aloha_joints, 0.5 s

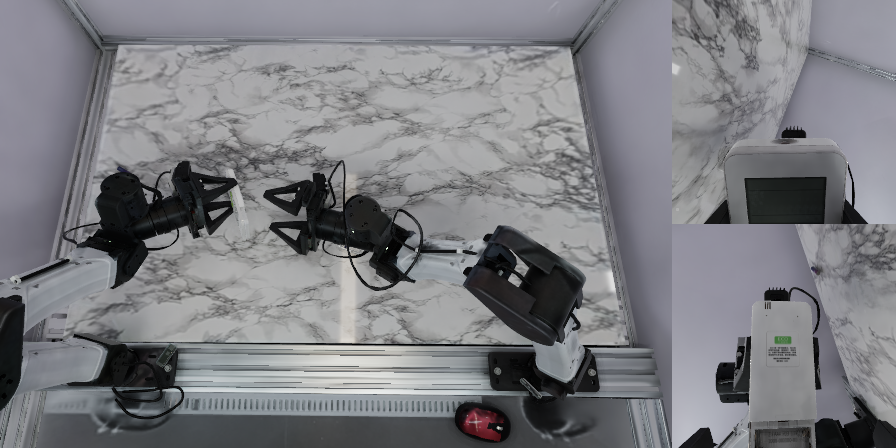R joints 57 124 64 55 -18 107, 273 109 131, 26 96 -9, -33 0 -94, 92. L joints -15 85 26 36 45 -91, 308 192 124, 45 -85 -27, 38 -10 92, 55. Camera 20 -7 863, 30 0 -95, 1 -100 0
[-0.253, 1.483, 0.448, 0.637, 0.788, -1.582, 0.58, 0.991, 2.166, 1.111, 0.956, -0.317, 1.874, 0.97]

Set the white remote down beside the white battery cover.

[-0.262, 1.479, 0.444, 0.736, 0.791, -1.586, 0.47, 0.979, 2.184, 1.108, 1.059, -0.372, 1.877, 0.99]
